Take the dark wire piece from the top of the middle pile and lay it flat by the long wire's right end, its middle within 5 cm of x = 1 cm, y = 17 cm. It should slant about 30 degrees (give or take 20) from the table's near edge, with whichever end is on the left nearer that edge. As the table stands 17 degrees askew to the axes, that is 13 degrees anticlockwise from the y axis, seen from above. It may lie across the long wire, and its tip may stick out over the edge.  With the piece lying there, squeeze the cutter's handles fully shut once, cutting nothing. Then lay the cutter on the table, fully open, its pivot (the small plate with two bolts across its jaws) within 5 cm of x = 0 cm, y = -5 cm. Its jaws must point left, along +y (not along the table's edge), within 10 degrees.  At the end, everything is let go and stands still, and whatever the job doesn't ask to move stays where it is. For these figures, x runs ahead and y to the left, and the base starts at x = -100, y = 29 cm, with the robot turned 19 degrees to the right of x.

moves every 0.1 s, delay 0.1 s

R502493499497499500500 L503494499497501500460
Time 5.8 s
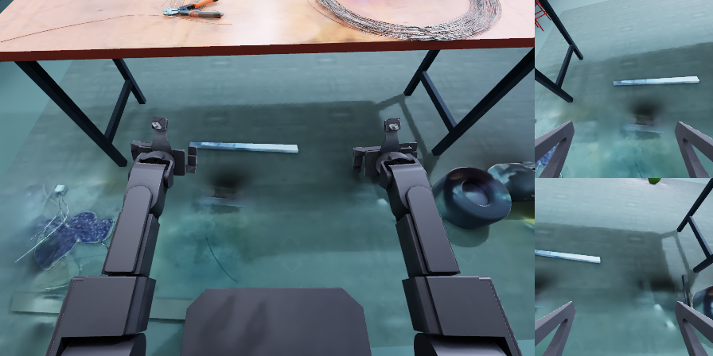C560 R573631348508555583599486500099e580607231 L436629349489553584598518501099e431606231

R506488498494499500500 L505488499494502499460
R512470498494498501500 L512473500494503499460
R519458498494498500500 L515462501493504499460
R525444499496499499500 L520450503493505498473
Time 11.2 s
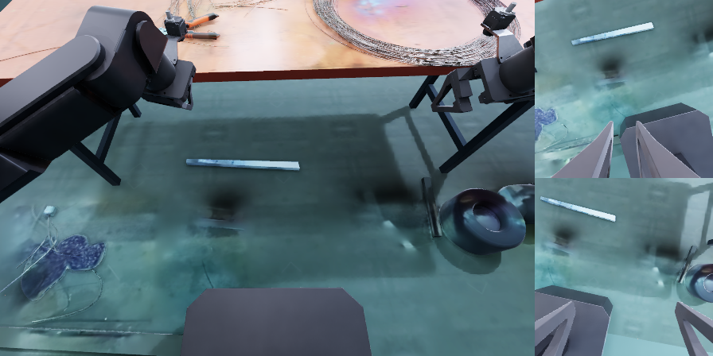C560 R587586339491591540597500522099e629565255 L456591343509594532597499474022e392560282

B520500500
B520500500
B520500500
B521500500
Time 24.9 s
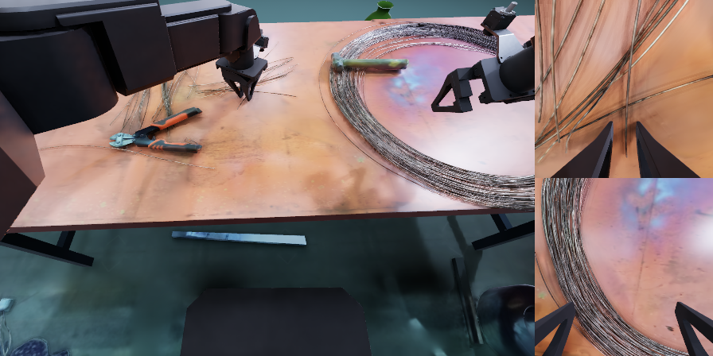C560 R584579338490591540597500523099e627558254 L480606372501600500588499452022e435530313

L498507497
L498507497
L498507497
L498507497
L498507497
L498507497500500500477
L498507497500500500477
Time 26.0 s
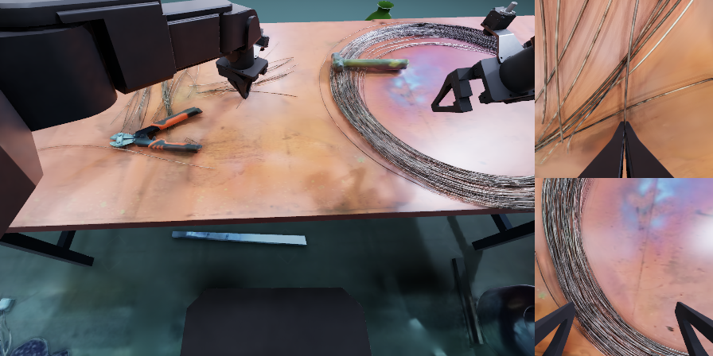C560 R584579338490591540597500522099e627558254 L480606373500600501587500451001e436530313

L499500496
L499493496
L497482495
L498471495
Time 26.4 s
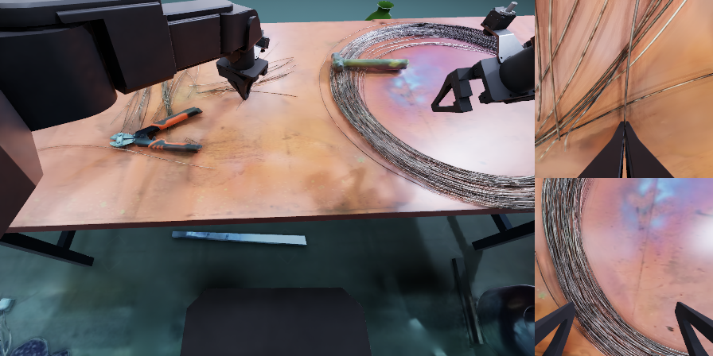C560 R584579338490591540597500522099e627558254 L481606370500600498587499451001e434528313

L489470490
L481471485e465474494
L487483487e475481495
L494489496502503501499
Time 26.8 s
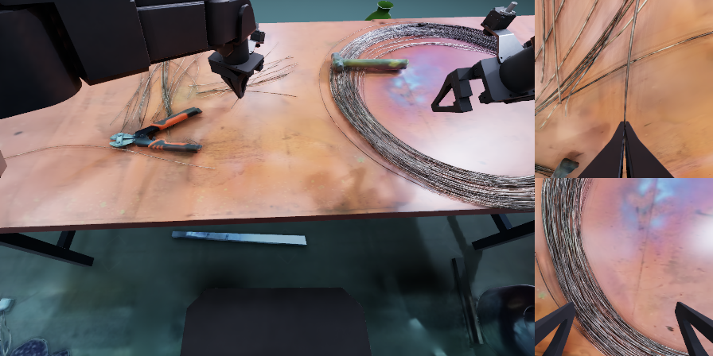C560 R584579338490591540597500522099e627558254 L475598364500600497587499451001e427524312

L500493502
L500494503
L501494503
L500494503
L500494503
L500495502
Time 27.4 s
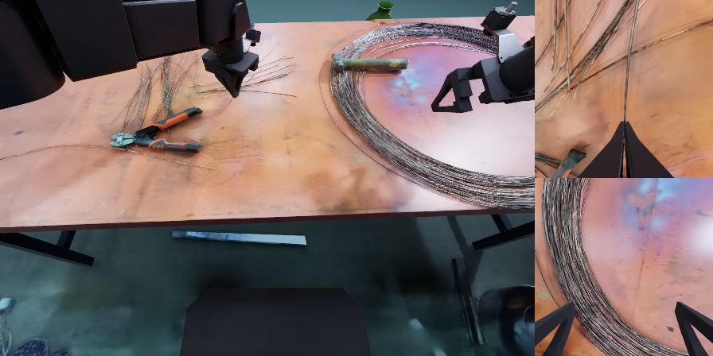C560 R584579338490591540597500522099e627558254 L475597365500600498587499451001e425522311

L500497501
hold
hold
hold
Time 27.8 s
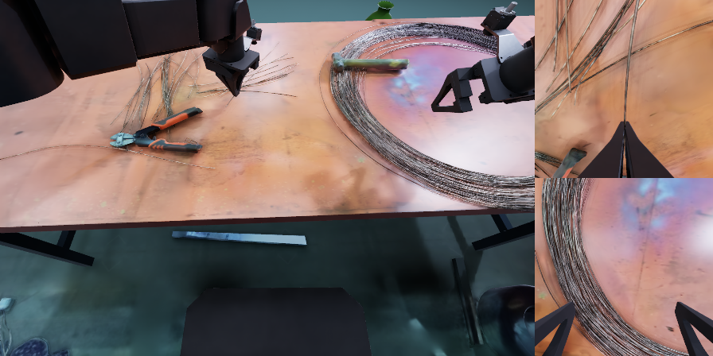C560 R584579338490591540597500522099e627558254 L476597365500600498587499451001e423522311

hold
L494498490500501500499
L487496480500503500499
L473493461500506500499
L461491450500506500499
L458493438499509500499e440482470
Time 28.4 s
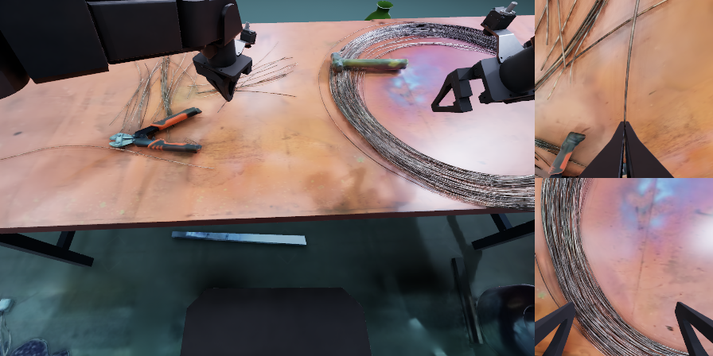C560 R584579338491591540597500522099e627558254 L468593354500600500584500446000e412519306

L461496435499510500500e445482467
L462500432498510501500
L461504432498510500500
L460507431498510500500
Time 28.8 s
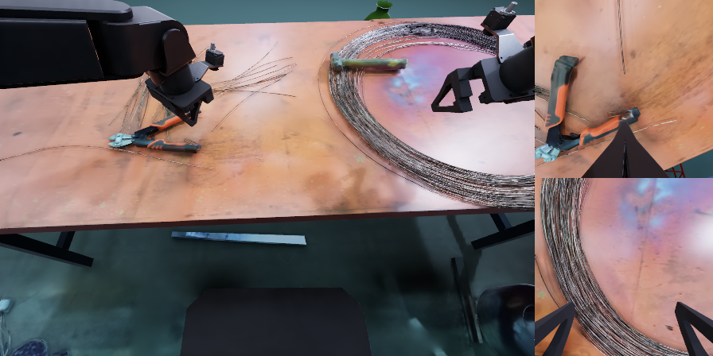C560 R584579338490591540597500522099e627558254 L452592331500600501577501436000e391514292

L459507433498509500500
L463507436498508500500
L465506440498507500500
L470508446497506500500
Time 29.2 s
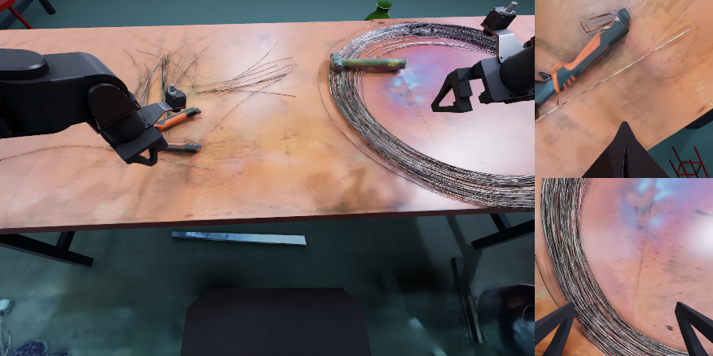C560 R584579338490591540597500522099e627558254 L437594308499600502569502428000e375513274

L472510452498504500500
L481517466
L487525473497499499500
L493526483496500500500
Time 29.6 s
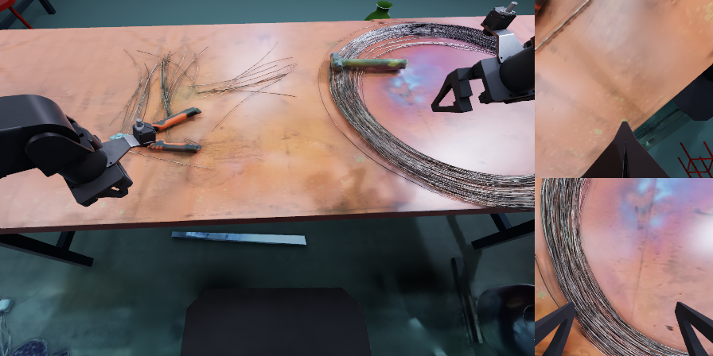C560 R584579338490591540597500523099e627558254 L429599296500600503566502425000e368513263

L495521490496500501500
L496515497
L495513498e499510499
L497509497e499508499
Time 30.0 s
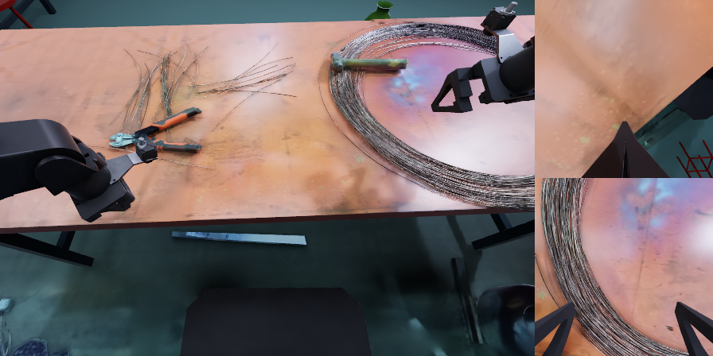C560 R584579338490591540597500522099e627558254 L428604294500600501566501425000e368515262

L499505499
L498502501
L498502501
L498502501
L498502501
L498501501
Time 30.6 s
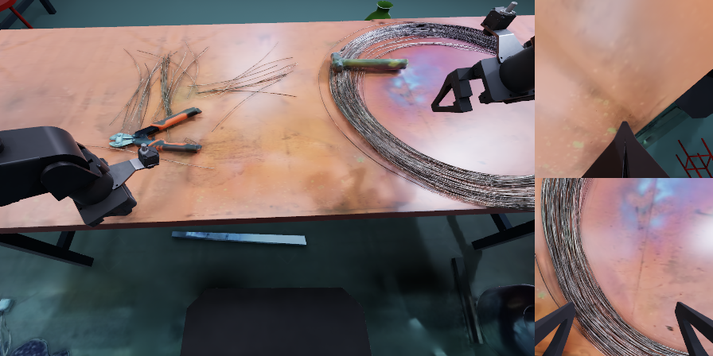C560 R584579338490591540597500522099e627558254 L428605293500600500566500425000e368517262

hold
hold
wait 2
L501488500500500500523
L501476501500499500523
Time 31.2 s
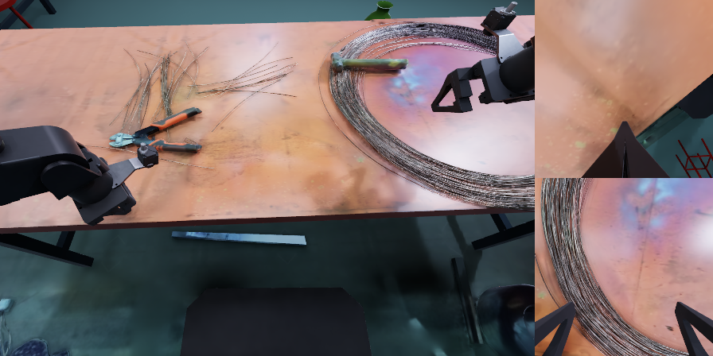C560 R584579338490591540597500522099e627558254 L427605293499600498567499425004e368516262

L508466512502499499518
L514465519
L525478536502499499500
L535489551502498499500
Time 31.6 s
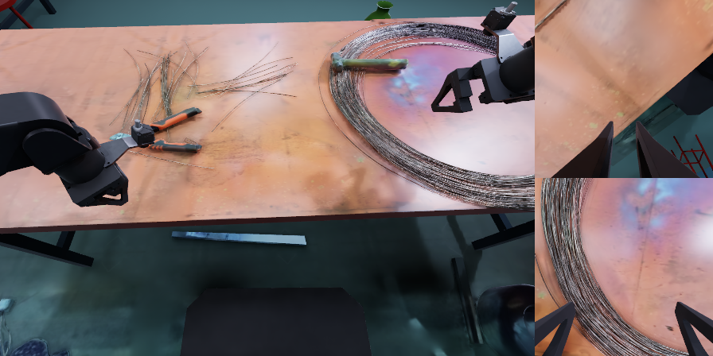C560 R584579338490591540597500523099e627558254 L431593299500600498569499427022e371513267

L541496562502498500500
L538496564502496500500
L537497565502495500500
L537497566502494501500
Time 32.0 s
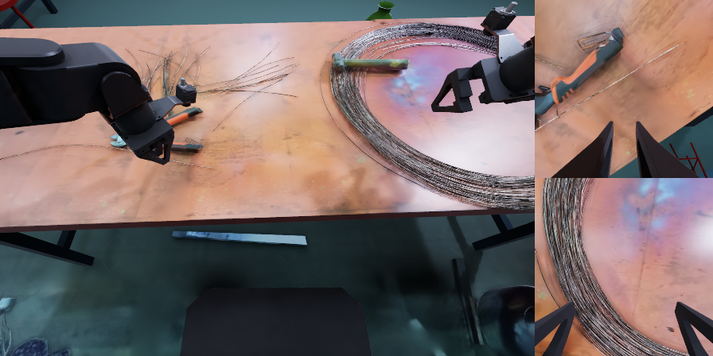C560 R584579338490591540597500522099e627558254 L448593322501600499571498429022e385515286

L537498566501494501500
L538498566501494500500
L534503564501493500500
L532508561501493500500
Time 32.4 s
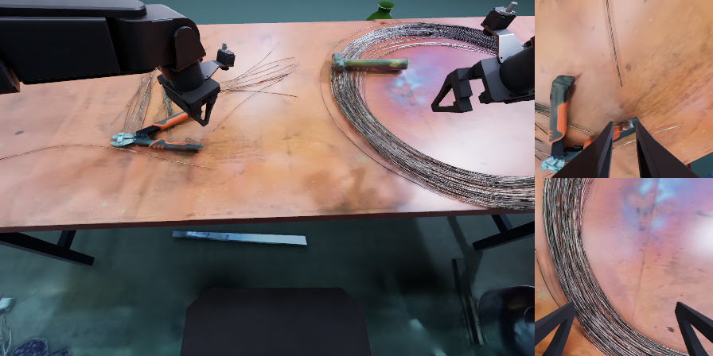C560 R584579338490591540597500522099e627558254 L463593346501600500575499434022e403517301

L526511551501494500500
L521514541500494501500e546505519
L513512529499496501500e535501513
L507508523500498502500
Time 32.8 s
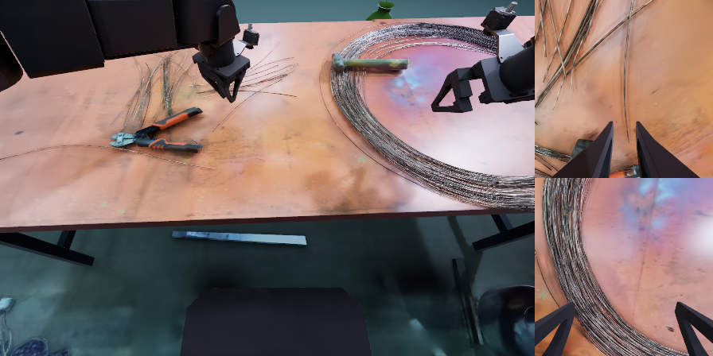C560 R584579338490591540597500522099e627558254 L473597362501600499578499437022e419519310

L501505512
L497503505
L498502500
L500502499
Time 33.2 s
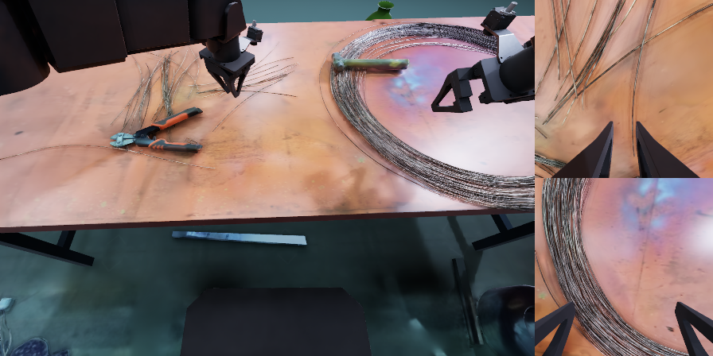C560 R584579338490591540597500522099e627558254 L473597366501600500579500439022e424519311

L500502499
L499502499
L500501499
hold
hold
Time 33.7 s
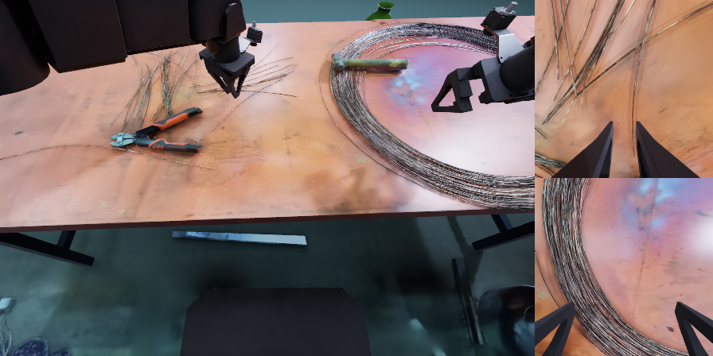C560 R584579338490591540597500522099e627558254 L473597366500600500579500439022e425519312

hold
L505502499500501500500
L509504500500502501500
L511505500500503501500
L509505500500503501500
L502509500
L499513501
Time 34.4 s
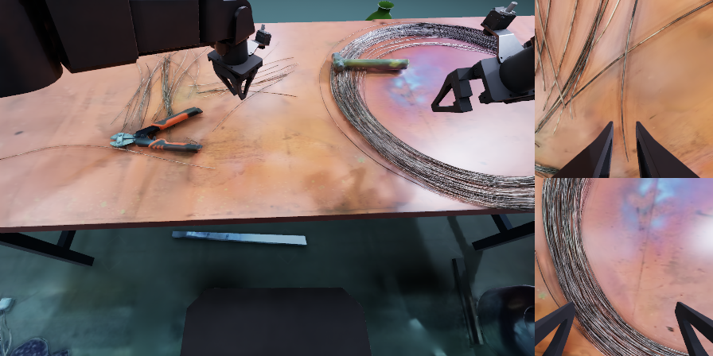C560 R584579338490591540597500522099e627558254 L477599366500600500577500436022e428520312

L498515500e506502501
L499513500e507500502
L499507500
L500504502
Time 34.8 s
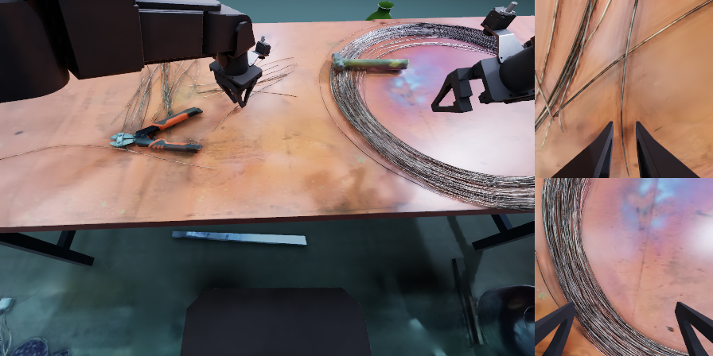C560 R584579338490591540597500522099e627558254 L477604365499600499577500436022e430521313

L500504502
L500504502
L500505500
L499506499
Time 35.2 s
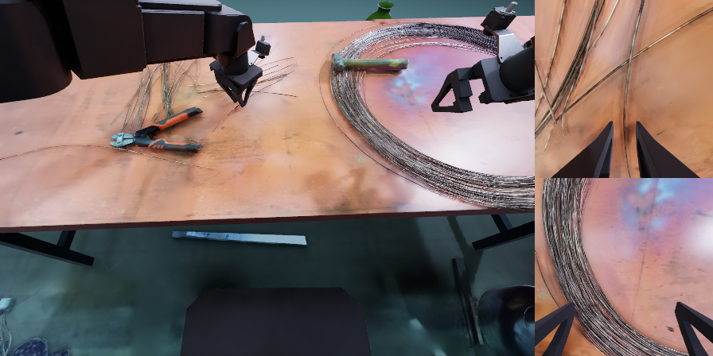C560 R584579338490591540597500522099e627558254 L477605366500600500577500436022e430522313

L500505499
L500505500
L500505500
L500505500
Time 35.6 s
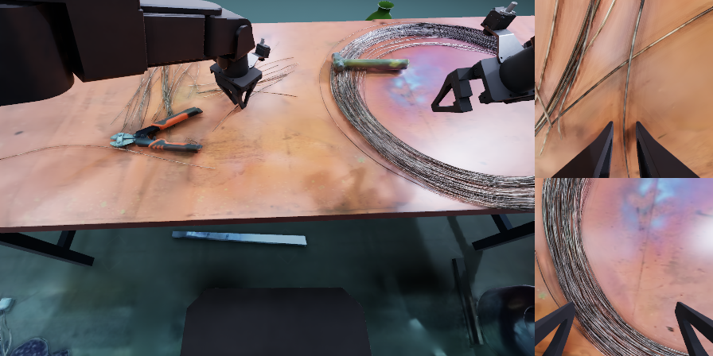C560 R584579338490591540597500522099e627558254 L477606366500600500577500436022e431522313

L500505500
L500505499
L499505499
L500505499
L500505499
L499505499
L500505499
L500505499
L500505499500501500478
L500505499500501500478
L499505498500500501490
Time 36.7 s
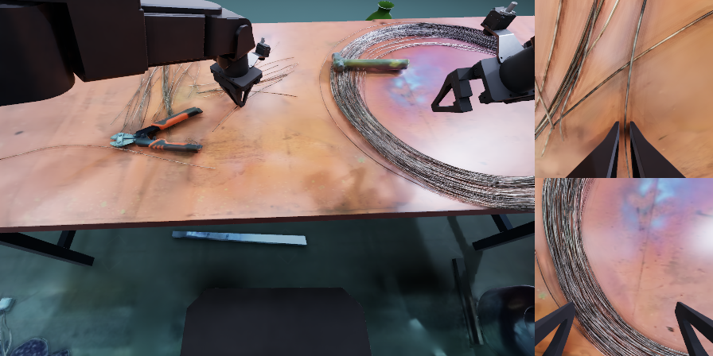C560 R584579338490591540597500522099e627558254 L477606366500600500577500436001e431522313

L500505497
L501505497
L500505497
L501500496
L501494496
L500485497
L500477498
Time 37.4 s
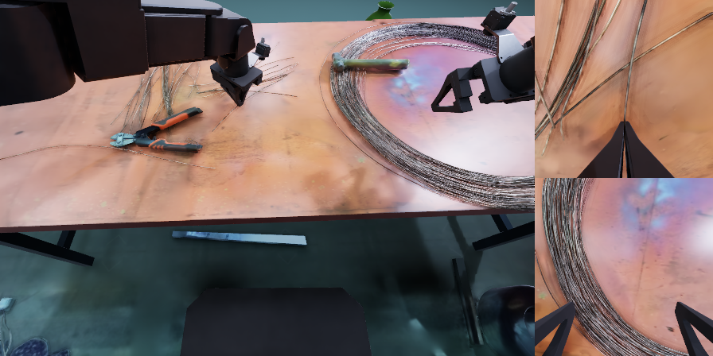C560 R584579338490591540597500522099e627558254 L477606365499600499577500436001e430521313

L499469498
L495463498
L489469492
L487477486
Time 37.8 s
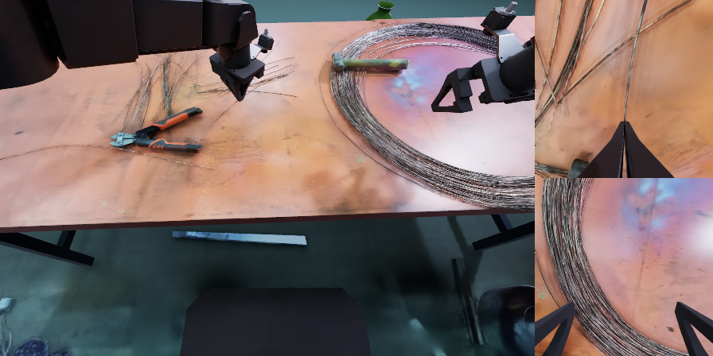C560 R584579338490591540597500522099e627558254 L477597363498600500576501435001e427517312

L493486488
L498490495e493490497
L501491502
L498491503
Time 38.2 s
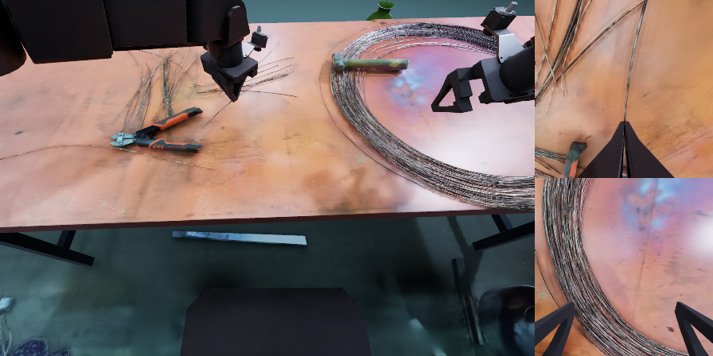C560 R584579338490591540597500522099e627558254 L475595359499600499576500435001e423514311

L498493502
L498493502
L500494502
L499496502
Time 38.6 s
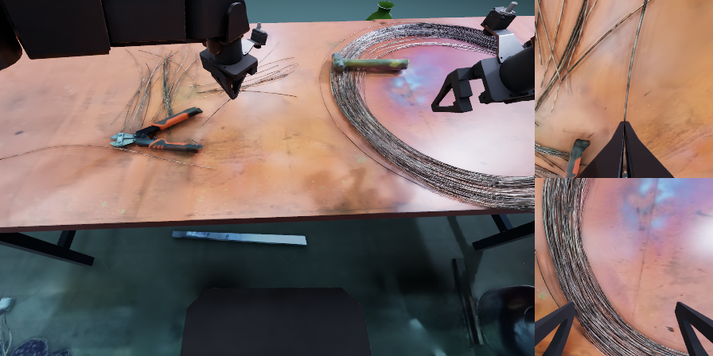C560 R584579338490591540597500522099e627558254 L475594360499600500576501435001e423513311

hold
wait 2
L495499493500501499499
L490499485500503499499
L482500472499505500499
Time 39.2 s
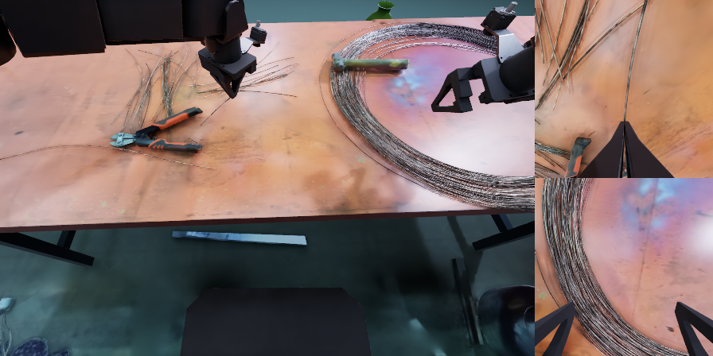C560 R584579338490591540597500522099e627558254 L473593357501600499575499434001e419512309

L478501464499505500499
L474502455500507500499
L473502451500508501499
L473502448499508501499
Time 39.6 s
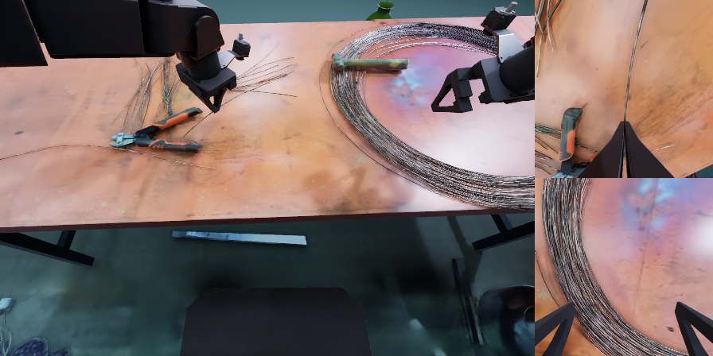C560 R584579338490591540597500522099e627558254 L463593343500600500571500429001e405510302

L475502449499508500499
L473501449499508500499
L472501450499508500499
L473501450499507500499
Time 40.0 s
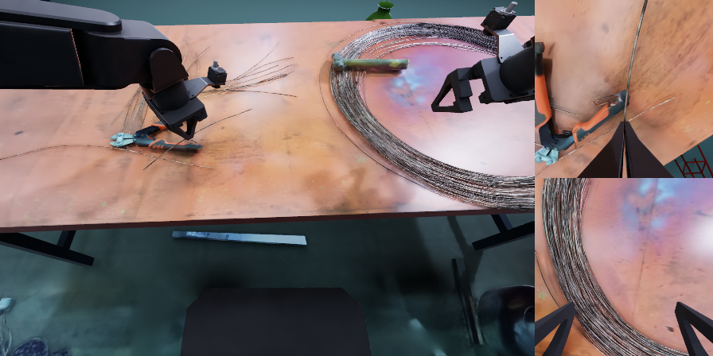C560 R584579338490591540597500522099e627558254 L451593325500600500564500423001e391508292

L473501450499506500499
L476505454499506500499e468509466
L478509458499505499499e471513467
L488520469498502498499
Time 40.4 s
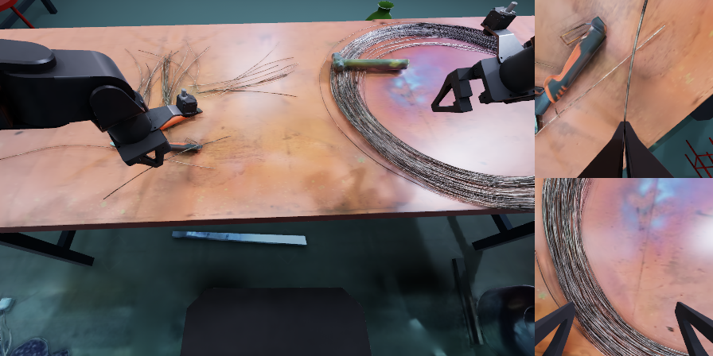C560 R584579338490591540597500522099e627558254 L441594308500600500559500419001e380509280

L493525480
L497526489
L498522494e501518502
L499515499e501516502
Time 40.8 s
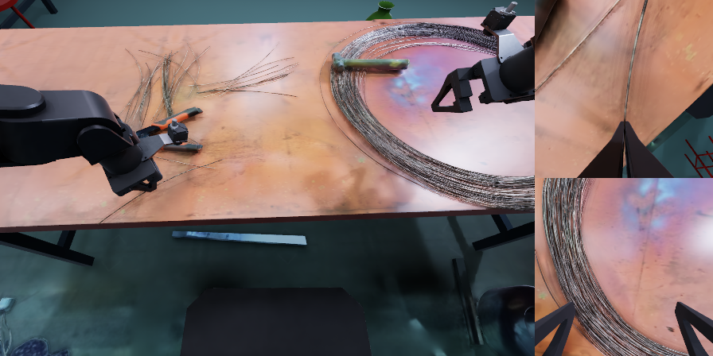C560 R584579338490591540597500522099e627558254 L439602303501600500558499418001e376514276

L500511502
L500505504
L500503504
L500502503
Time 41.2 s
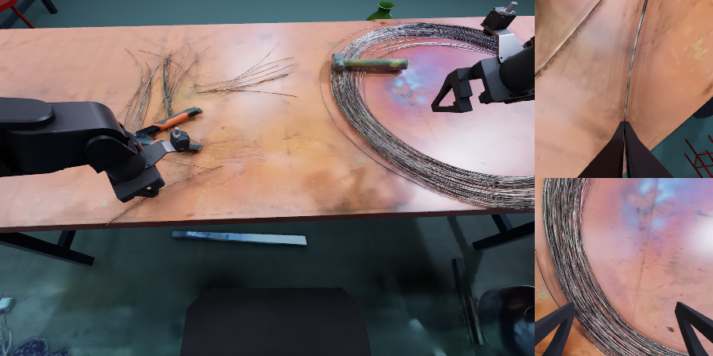C560 R584579338490591540597500522099e627558254 L439604302501600499558499419001e376516276

L501502503
L501502503
L501502503
L500502503
L501501502
L501501501
L502500500
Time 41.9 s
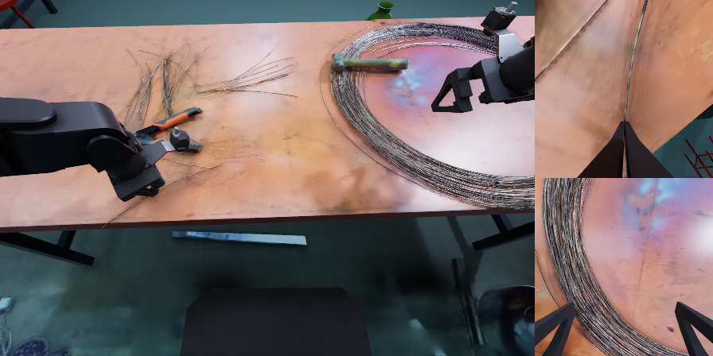C560 R584579338490591540597500522099e627558254 L438605303501600499559499419001e376517276

hold
hold
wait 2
L500500500500500500540
L500499500500500500540
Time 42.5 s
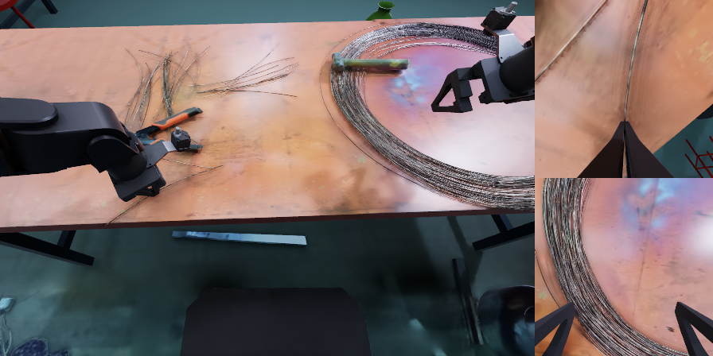C560 R584579338490591540597500522099e627558254 L439605303501600499558499419010e376517276

L500491500500500500540
L500484500500500500540
L500473503500500500540
L500464505501500499540
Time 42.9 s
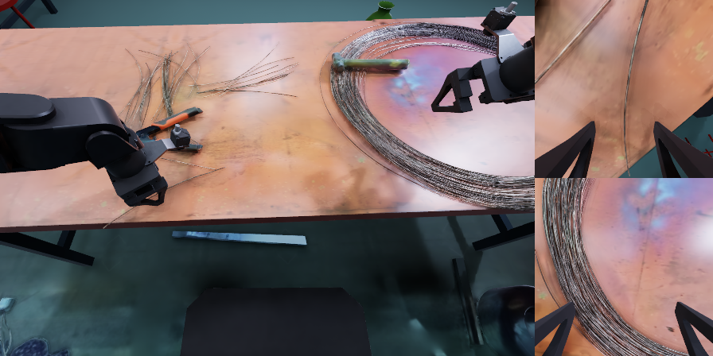C560 R584579338490591540597500522099e627558254 L439601303500600497558498419074e376515276

L497471519502503499526
L491481529501506499512
L484493545501507501500
L481498557502507502500
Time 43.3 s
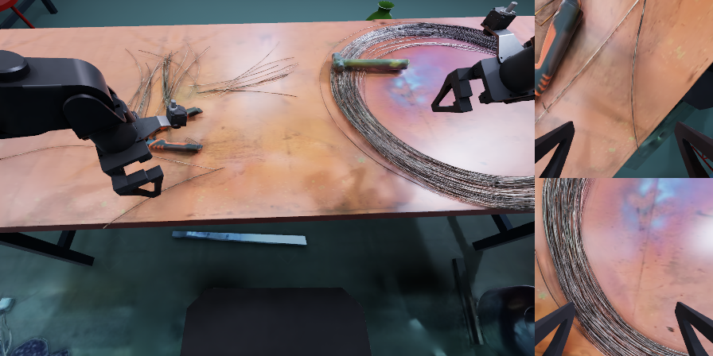C560 R584579338490591540597500522099e627558254 L437592311501600497548497412099e377511277

L485501560502509501500
L485501559502511501500
L483500552503510502500
L484499545503509502500e515504516
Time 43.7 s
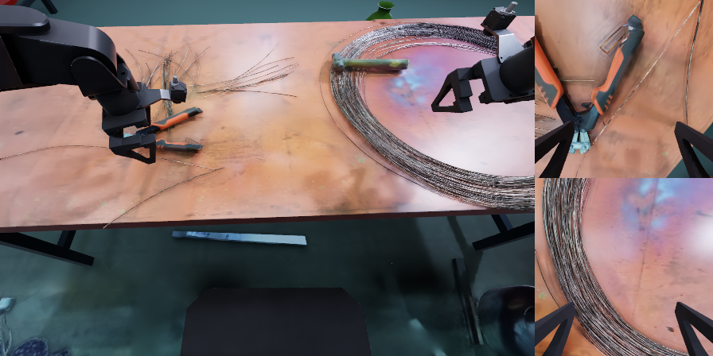C560 R584579338490591540597500522099e627558254 L433594331501600498530498405099e383510284

L488499532501508501500e511504512
L492500525501506500500
L493503512
L496502505
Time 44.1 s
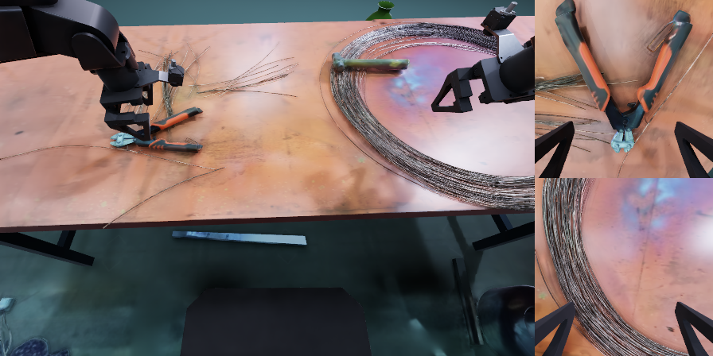C560 R584579338490591540597500522099e627558254 L431593341500600500519501402099e387510288

L497501500
L498501499
L499501499
L498501499
L498501499
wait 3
L501506498
L503511497
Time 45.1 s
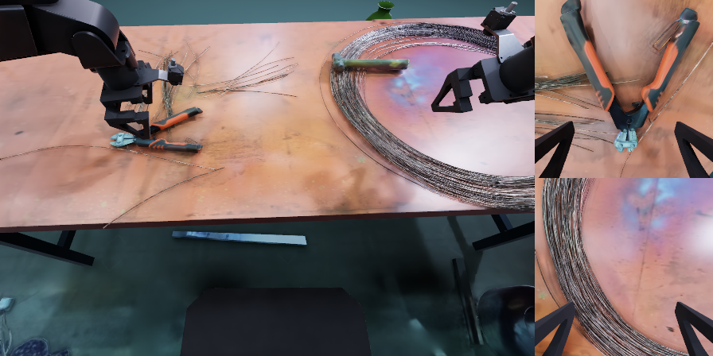C560 R584579338490591540597500522099e627558254 L431593341500600500519500402099e387511289

L503514496
L504513496499502500500
L505511498
L505511500
